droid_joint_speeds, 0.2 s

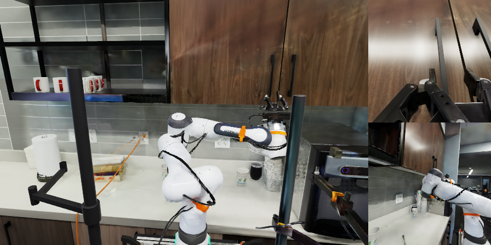R joints 34 71 -99 -139 -144 75 96, 414 -384 684, 58 -1 82, -1 -100 -1, 46. Camera -768 -43 827, 96 10 -26, 10 -99 0

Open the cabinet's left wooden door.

[0.02, 0.04, -0.02, 0.27, -0.01, 0.26, -0.13, 0.49]
